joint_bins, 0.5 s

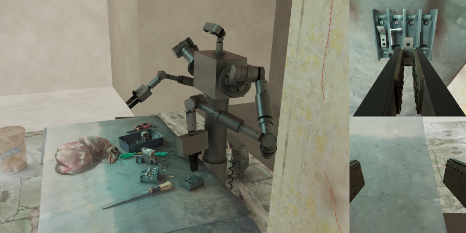R joints 61 -106 -67 -133 31 54 -10, 375 -447 122, 79 -1 -61, -3 -100 -2, 78. L joints 78 65 -71 -126 -48 112 15, 290 460 90, -3 12 -99, -94 -33 -1, 8. Camera 849 1741 846, -32 -88 -34, -94 34 0

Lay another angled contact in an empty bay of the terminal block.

128 128 128 128 128 128 128 255 132 129 132 130 134 121 130 9
